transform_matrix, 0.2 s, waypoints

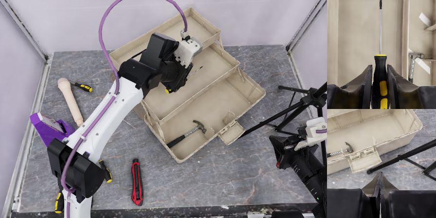R 229 -265 246, 92 22 -31, 23 -97 0, 0. L 445 -27 224, 46 -61 -65, -79 -62 2, 19. Camera 28 37 842, 45 0 -89, -3 -100 -1
right matrix: 0.303 0.235 0.924 0.229 0.075 -0.972 0.223 -0.265 0.950 0.002 -0.312 0.246; gripper: 0.000
left matrix: 0.414 -0.788 0.456 0.445 -0.503 -0.615 -0.607 -0.027 0.759 0.022 -0.651 0.224; gripper: 0.019

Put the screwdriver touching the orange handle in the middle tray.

right matrix: 0.303 0.235 0.924 0.229 0.076 -0.972 0.223 -0.265 0.950 0.003 -0.312 0.246
left matrix: 0.439 -0.771 0.461 0.465 -0.490 -0.636 -0.596 -0.050 0.753 0.036 -0.657 0.209; gripper: 0.000
